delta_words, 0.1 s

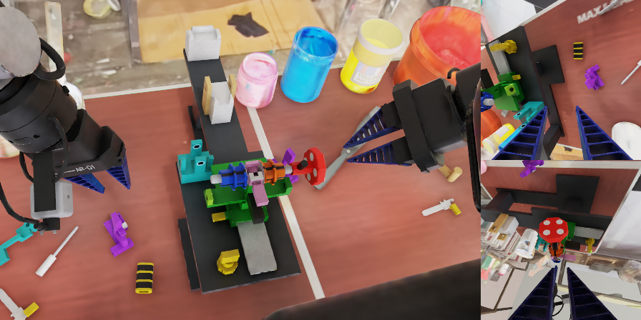R 234 534 373, -61 79 5, 22 23 -95, 19. L -101 625 342, 43 90 -7, -90 43 0, 41. Camera 856, 11 83 54, 99 -14 0

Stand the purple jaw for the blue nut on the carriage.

R right 28 up 27 near 14 tipaway 1 cw 1 tipleft 3 open 1 L right 2 down 28 away 7 tipaway 4 cw 15 tipleft 9 open 1
